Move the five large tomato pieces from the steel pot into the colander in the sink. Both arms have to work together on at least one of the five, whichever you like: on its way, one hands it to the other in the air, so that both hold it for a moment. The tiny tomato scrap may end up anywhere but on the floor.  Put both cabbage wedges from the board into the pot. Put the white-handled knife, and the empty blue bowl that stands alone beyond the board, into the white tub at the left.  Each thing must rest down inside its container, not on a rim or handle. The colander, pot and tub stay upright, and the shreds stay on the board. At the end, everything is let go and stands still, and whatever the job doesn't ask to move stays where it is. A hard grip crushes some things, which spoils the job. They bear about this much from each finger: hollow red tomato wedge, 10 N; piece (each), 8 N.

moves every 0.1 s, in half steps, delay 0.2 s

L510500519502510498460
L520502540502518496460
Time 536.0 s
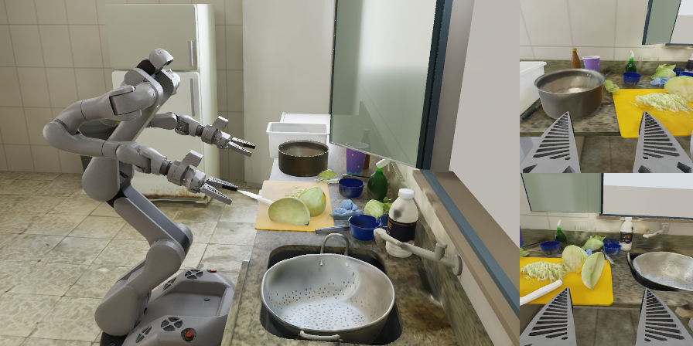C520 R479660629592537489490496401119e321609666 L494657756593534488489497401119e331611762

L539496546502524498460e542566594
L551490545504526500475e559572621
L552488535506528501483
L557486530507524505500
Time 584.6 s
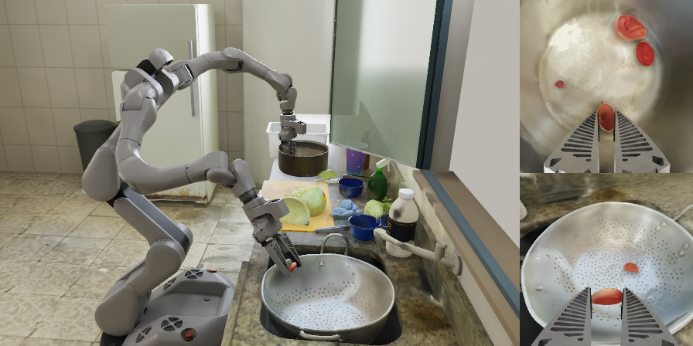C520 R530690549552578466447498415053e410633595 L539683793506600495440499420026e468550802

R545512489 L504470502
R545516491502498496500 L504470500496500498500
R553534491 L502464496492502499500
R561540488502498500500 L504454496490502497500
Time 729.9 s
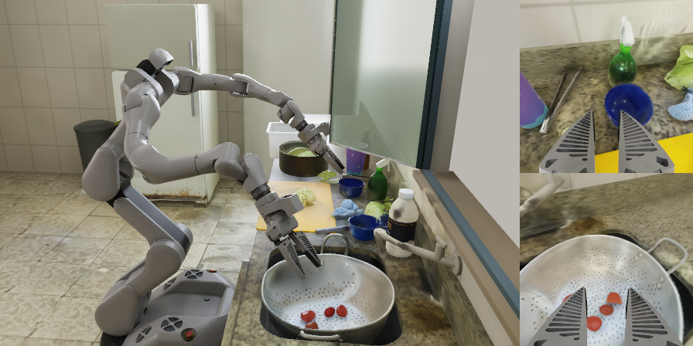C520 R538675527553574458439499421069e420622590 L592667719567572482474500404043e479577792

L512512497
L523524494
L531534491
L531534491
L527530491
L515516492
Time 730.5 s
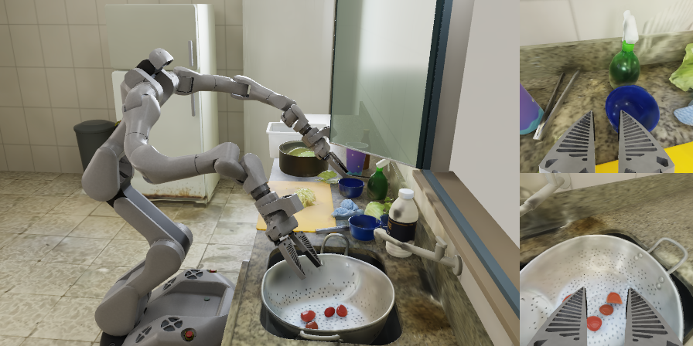C520 R538675527553574458439499421069e420622590 L597673718567571482474500404043e481579788

L513514493
L514514495500500498500
L514516495e503514488
L510512495
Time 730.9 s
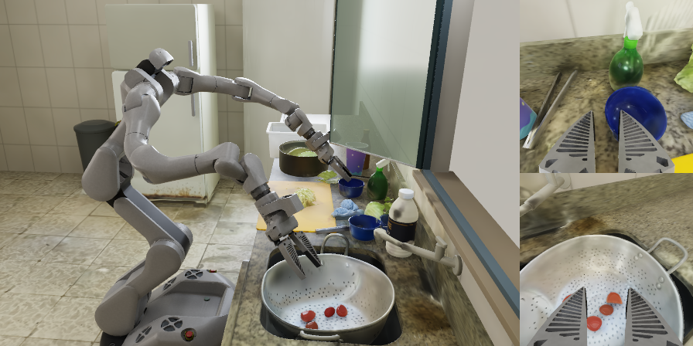C520 R538675527553574458439499421069e420622590 L601676717568571482474500403043e482581783

L508512495
L506512497
L506510497
L506510497
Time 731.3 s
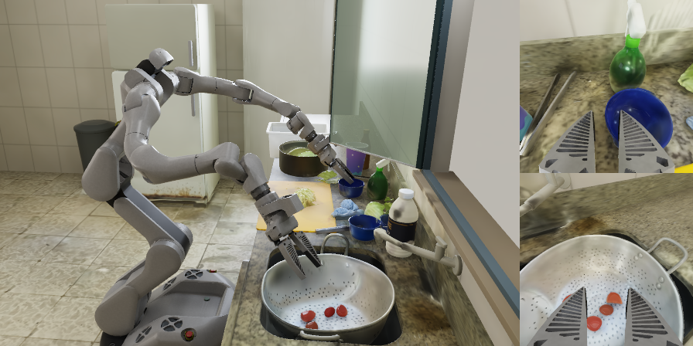C520 R538675527553574458439499421069e420622590 L603678716568571482474500403043e483583781

L506510497
L502506498
hold
hold
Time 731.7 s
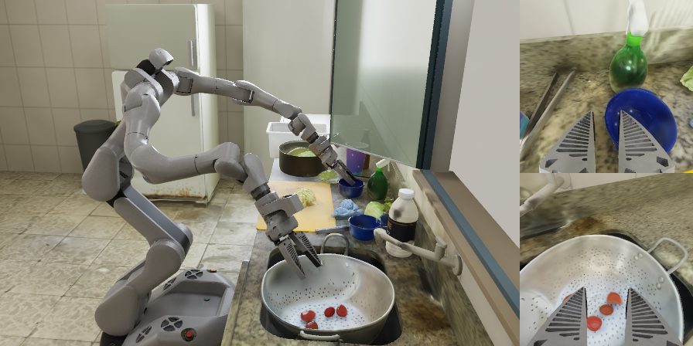C520 R538675527553574458439499421069e420622590 L604680716568571482474500403043e484583779

hold
L498502500500500500494
L498502500500500500494
L500500500500500500488
L500498500500500500488
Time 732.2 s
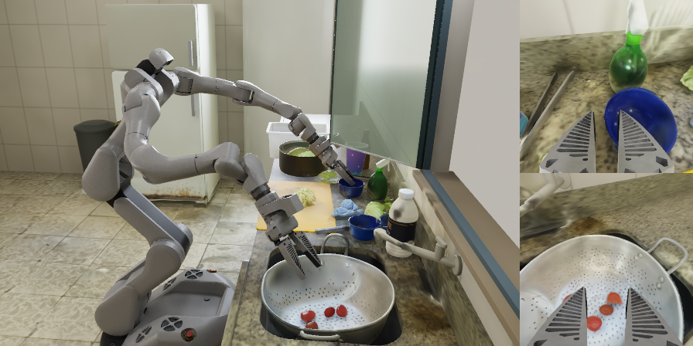C520 R538675527553574458439499421069e420622590 L604680716568571482474500403037e484583779

L500498502500500500488
L500498502500500500488
L500498500500500500488
L500498500500500500491
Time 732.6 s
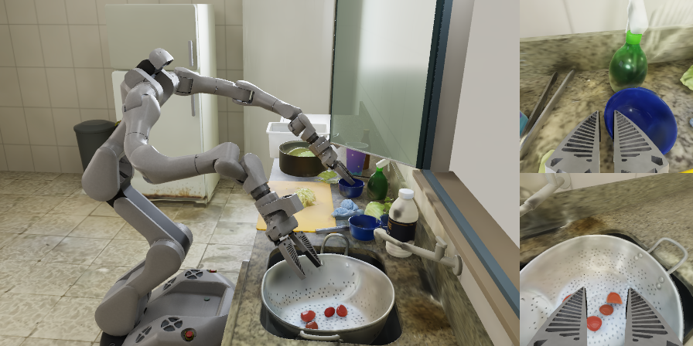C520 R538675527553574458439499421069e420622590 L604680716568571482474500403017e484583779

L500500500500500500493
L500500500500500500495
L500500500500500500495
L500500500500500500495
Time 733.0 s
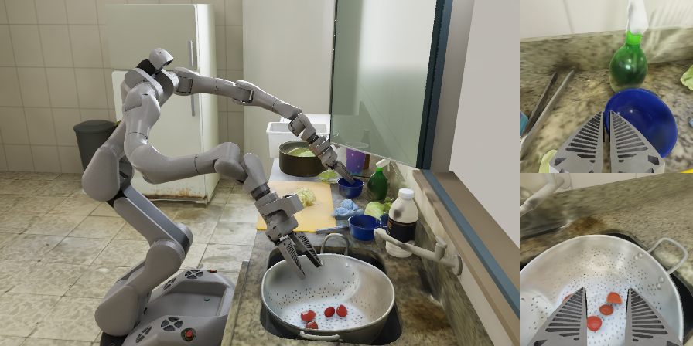C520 R538675527553574458439499421069e420622590 L604680716568571482474500403008e484583779

L500500500500500500504
L500476500
L500454500
L497426514498500502500
L495410531
L493412567498502504500
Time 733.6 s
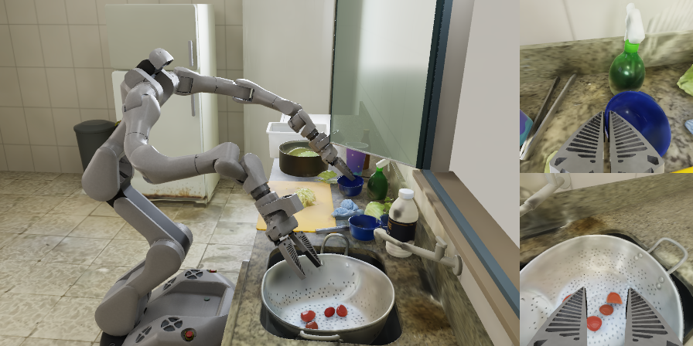C520 R538675527553574458439499421069e420622590 L603673716567572481473500404006e483579783

L485424592496502504500
L485442594496500504500e465478570
L486456578498500504500e469490555
L481476572
